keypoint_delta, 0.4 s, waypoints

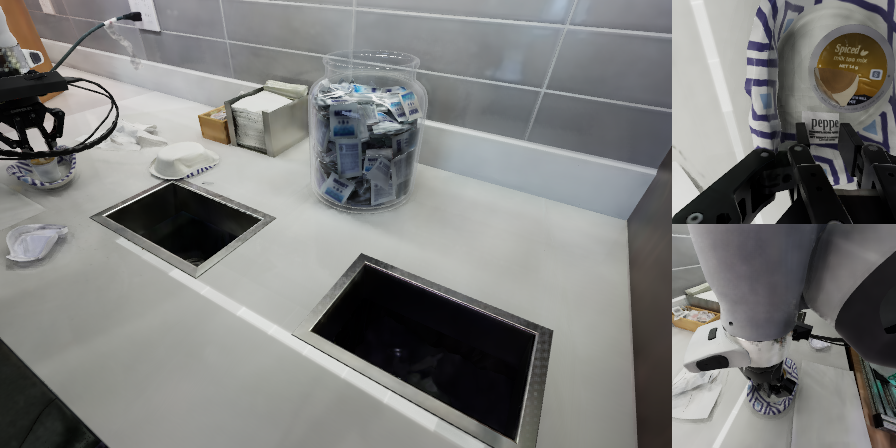R -630 352 706, -1 100 0, -68 -1 -73, 28. Camera 389, 1 60 80, 100 -1 0

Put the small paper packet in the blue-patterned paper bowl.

R499503495510500506495500492
